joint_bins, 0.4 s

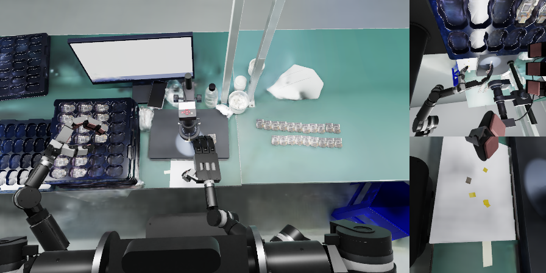R joints 110 -108 -127 -27 57 -43 -31, 428 -13 37, 45 85 -27, 65 -52 -56, 117, tips -36 85 167, 68 209 226, 67 236 200, 67 255 168. L joints 80 85 62 106 118 59 -6, 459 359 331, 25 -88 40, -61 18 77, 86, tips -26 -96 161, 0 -184 190, -5 -210 167, -5 -228 136. Camera 60 -48 1466, 34 -2 -94, -4 -100 1

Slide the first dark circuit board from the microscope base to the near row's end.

126 130 130 124 130 128 126 255 128 128 128 128 128 128 128 128 128 128 128 128 128 128 128 128 128 128 128 180 128 128 128 128 128 128 128 128 128 128 128 128
